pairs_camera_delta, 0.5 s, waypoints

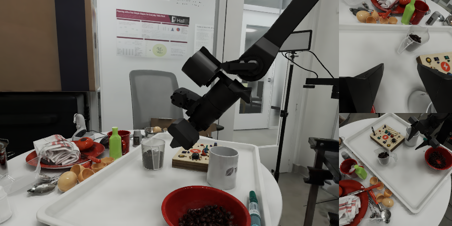R 27 67 517, -54 64 56, 48 -31 82, 59. Camera 305, 2 -98 -18

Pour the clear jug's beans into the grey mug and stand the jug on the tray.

position x=-44 y=+13 z=+55 rotation rx=-10.0 ry=+26.1 rz=+14.6 grip=+1
